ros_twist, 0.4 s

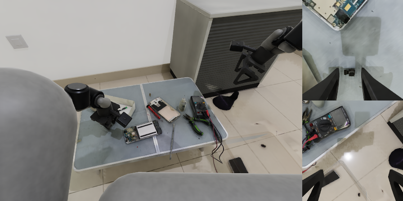R 561 -283 176, 15 35 -92, 92 -39 1, 89. L 426 239 16, -1 0 -100, -89 46 0, 31. Base. Camera 63 60 543, 69 1 -72, 1 -100 0

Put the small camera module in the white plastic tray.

right_twist: {linear: {x: 0.000, y: 0.000, z: 0.000}, angular: {x: 0.00, y: 0.00, z: 0.00}}
right_gripper: {position: 0.089}
left_twist: {linear: {x: 0.001, y: 0.000, z: -0.011}, angular: {x: 0.00, y: 0.00, z: 0.01}}
left_gripper: {position: 0.032}
cmd_vel: {linear: {x: 0.000, y: 0.000}, angular: {z: 0.000}}
